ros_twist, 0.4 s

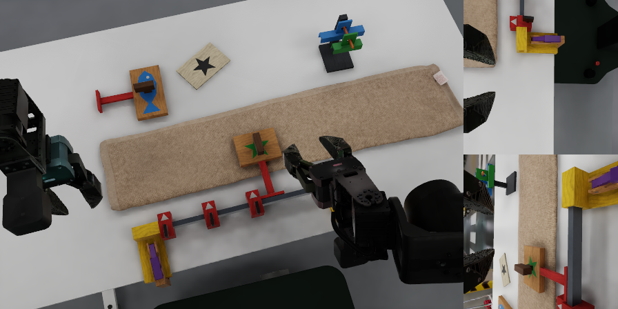R 418 -151 129, 75 1 -66, -2 100 -1, 50. L 388 271 142, -24 0 -97, -3 100 0, 41. Camera 170 50 856, 33 -8 -94, -23 -97 0

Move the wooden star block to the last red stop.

right_twist: {linear: {x: 0.000, y: -0.004, z: 0.001}, angular: {x: 0.00, y: 0.00, z: 0.00}}
right_gripper: {position: 0.050}
left_twist: {linear: {x: 0.000, y: 0.000, z: 0.000}, angular: {x: 0.00, y: 0.00, z: 0.00}}
left_gripper: {position: 0.042}
